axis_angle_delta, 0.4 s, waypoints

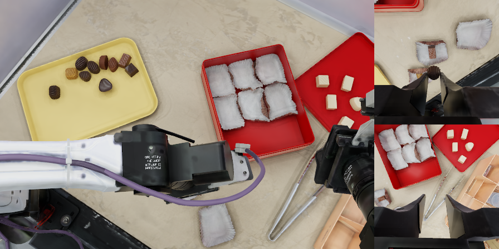R 366 -161 206, 63 30 -72, 43 -90 0, 40. L 198 45 100, 18 -22 -96, -72 -69 2, 25. Camera 153 -2 751, 22 14 -96, 53 -85 0

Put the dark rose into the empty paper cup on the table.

right position: -0.4 0.3 0.2; rotation: -0.21 0.31 0.93 1.0; gripper: 4.0
left position: -1.0 -5.9 0.5; rotation: -0.39 -0.91 0.16 2.2; gripper: 1.9
